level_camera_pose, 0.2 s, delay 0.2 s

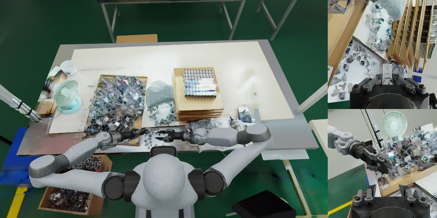R -53 1179 500, -95 27 15, 24 35 90, 54. L -132 1179 529, 85 38 37, 30 -92 25, 21. Camera 1319, -1 86 52, 100 1 0
R487795375405527515524535590054 L467795382585538537530408525021

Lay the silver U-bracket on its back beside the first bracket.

R486792377401510512515534593053 L469792379590521537510405530000
